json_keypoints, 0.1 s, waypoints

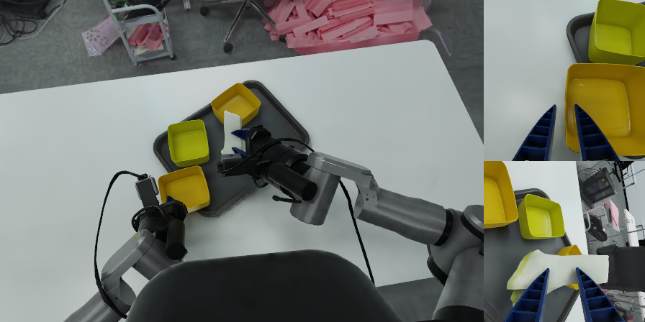R 467 -42 179, 64 49 -59, 70 -4 72, 37. L 359 166 71, 63 11 -77, 27 -96 8, 25. Camera 120 -21 904, 38 -4 -93, -9 -100 0
{"right": {"points": [390.6, -100.7, 250.6, 447.7, -41.1, 159.0, 487.2, -43.6, 199.5]}, "left": {"points": [283.6, 151.7, 162.6, 365.4, 143.8, 72.3, 353.2, 187.3, 68.7]}}

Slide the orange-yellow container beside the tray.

{"right": {"points": [390.8, -100.7, 250.9, 449.8, -41.1, 161.4, 485.3, -43.3, 197.8]}, "left": {"points": [283.1, 151.4, 162.3, 361.4, 155.4, 71.0, 356.0, 174.6, 69.4]}}
